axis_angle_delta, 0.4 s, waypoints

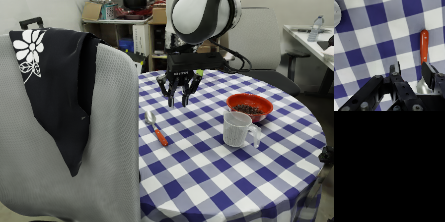R 617 -121 125, 2 4 -100, 73 68 4, 37. Camera 386 416 462, 38 -76 -53, -90 -44 -1

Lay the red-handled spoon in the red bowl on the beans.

position: 5.1 1.6 -3.3; rotation: -0.41 0.28 0.87 3.7; gripper: 4.2
